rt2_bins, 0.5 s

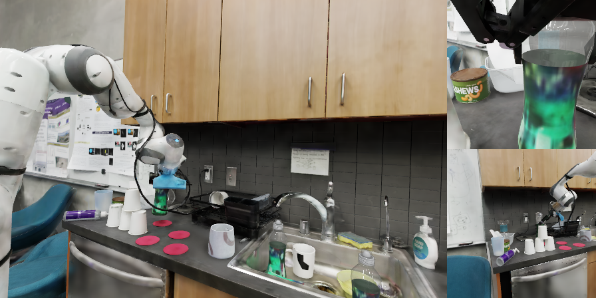R 679 141 307, 50 57 -65, 71 -70 -6, 69. Camera -163 -563 499, 91 41 0, 41 -91 4

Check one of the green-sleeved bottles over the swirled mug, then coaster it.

0 128 128 114 127 128 128 168
